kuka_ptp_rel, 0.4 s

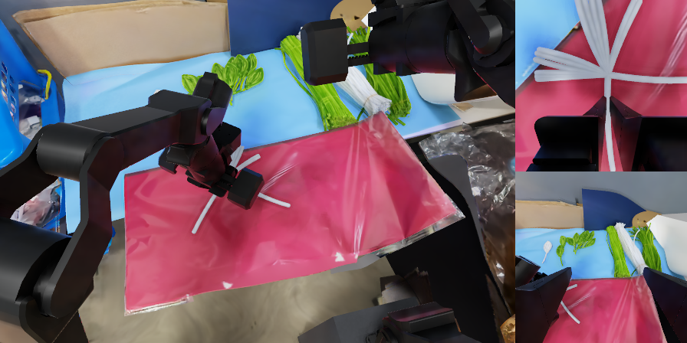R joints 0 69 74 -45 -1 0, 348 -198 304, 76 1 -65, 1 -100 0, 86. L joints -28 115 75 -43 5 13, 336 9 23, 7 -13 -99, -66 -75 5, 2. Camera 37 5 581, 49 -12 -86, -22 -98 1

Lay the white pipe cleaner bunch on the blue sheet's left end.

L: PTP_REL {A1 0.05, A2 -2.18, A3 1.77, A4 -4.07, A5 0.06, A6 0.05}
L: GRIP(0.0)
